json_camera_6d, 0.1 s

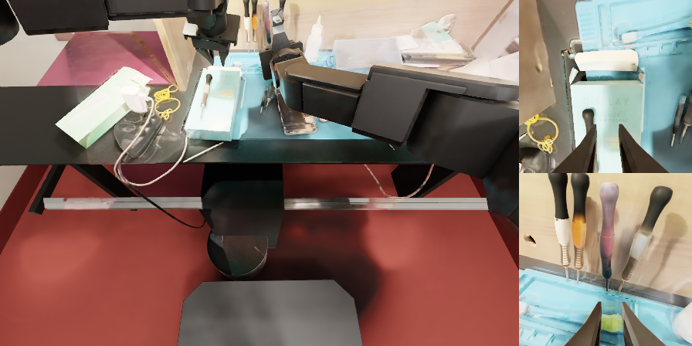R 42 -324 612, -15 -68 72, 97 -24 -3, 20. L -95 -259 527, -5 29 95, 99 12 2, 21. Base. Camera 419, -1 -50 -86
{"right": {"position": [0.042, -0.324, 0.612], "rotation": [-0.199, -0.691, -0.695, 0.969, -0.244, -0.035], "gripper": 0.020}, "left": {"position": [-0.095, -0.259, 0.527], "rotation": [0.112, -0.948, 0.297, 0.992, 0.123, 0.018], "gripper": 0.021}, "base": [0.000, 0.000, 0.000]}

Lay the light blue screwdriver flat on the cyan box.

{"right": {"position": [0.065, -0.293, 0.596], "rotation": [-0.249, -0.801, -0.545, 0.958, -0.288, -0.015], "gripper": 0.019}, "left": {"position": [-0.075, -0.286, 0.519], "rotation": [0.129, -0.988, 0.086, 0.992, 0.127, -0.023], "gripper": 0.021}, "base": [0.000, 0.000, 0.000]}
